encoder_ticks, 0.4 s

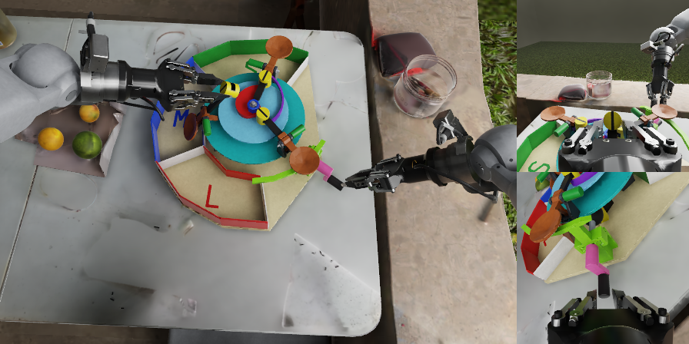R joints -131 -24 72 91 85 -24 -50, 443 -202 48, 5 74 -67, 71 -49 -50, 21. L joints 119 49 -59 -86 -103 -21 47, 555 52 206, 18 -91 -36, -98 -19 0, 26. Camera 122 -27 896, 37 1 -93, 4 -100 0
558,1779,2863,3084,3018,1772,1482,21,3399,2611,1373,1064,875,1810,2588,26

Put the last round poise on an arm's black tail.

558,1779,2863,3084,3018,1772,1482,20,3405,2606,1378,1065,880,1803,2589,0
